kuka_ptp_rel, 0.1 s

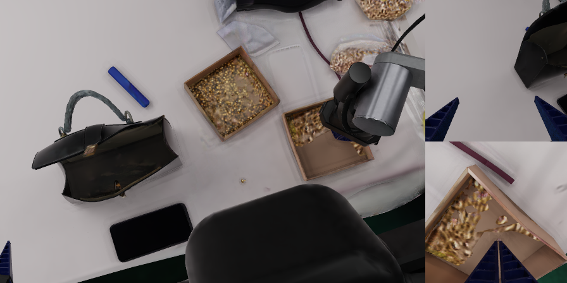R joints -25 -73 44 -120 -63 73 5, 234 -292 27, 0 0 -100, -72 -70 0, 5. L joints 53 43 43 -125 109 49 146, 240 408 198, 74 -33 -59, -40 -92 2, 103. Camera 140 18 1096, 15 -5 -99, -32 -95 0

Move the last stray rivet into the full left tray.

R: PTP_REL {A1 -0.08, A2 -0.62, A3 -0.41, A4 -0.73, A5 -0.55, A6 0.23, A7 0.23}
R: GRIP(0.0)
